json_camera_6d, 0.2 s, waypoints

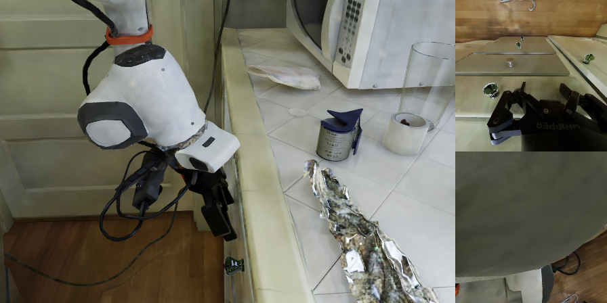R 6 129 668, 36 76 54, -4 -56 82, 88. Camera 319, 0 -83 -55
{"arm": {"position": [0.006, 0.129, 0.668], "rotation": [-0.930, 0.322, 0.175, -0.041, -0.565, 0.824], "gripper": 0.088}}

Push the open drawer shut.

{"arm": {"position": [0.020, 0.123, 0.660], "rotation": [-0.914, 0.370, 0.169, -0.067, -0.548, 0.834], "gripper": 0.088}}
